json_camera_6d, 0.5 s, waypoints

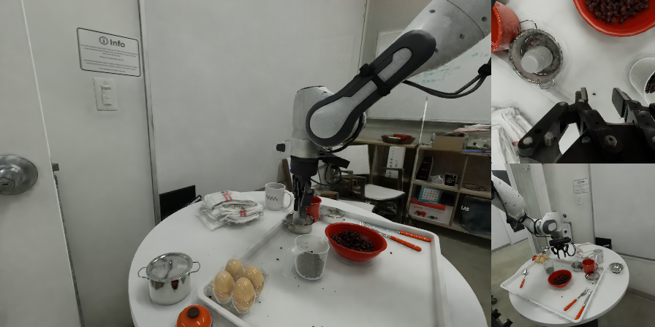R 158 137 696, -3 96 26, 6 26 -96, 36. Camera 424, 3 -97 -24
{"arm": {"position": [0.158, 0.137, 0.696], "rotation": [0.998, 0.008, 0.066, 0.061, 0.263, -0.963], "gripper": 0.036}}

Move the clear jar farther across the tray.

{"arm": {"position": [0.162, 0.163, 0.551], "rotation": [0.995, 0.041, -0.095, -0.103, 0.311, -0.945], "gripper": 0.036}}
